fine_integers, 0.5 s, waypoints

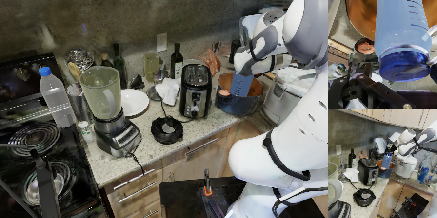R 563 -176 273, 59 -23 -77, 35 94 -1, 88. Camera -254 323 746, 75 -9 -66, -13 -99 0
56299,-17577,27280,4367,24168,-1738,8779

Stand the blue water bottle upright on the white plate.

56748,-17339,27031,4622,24078,-1656,8400
